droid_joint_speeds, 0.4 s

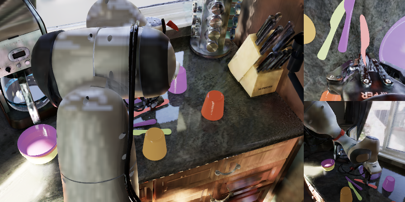R joints -10 24 -13 -116 8 141 50, 557 -235 17, 1 -1 -100, 98 19 0, 16. Camera -201 -12 860, 67 -20 -72, -29 -96 0

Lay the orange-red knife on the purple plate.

[0.07, 0.05, -0.01, 0.38, -0.01, -0.34, 0.46, 1.00]
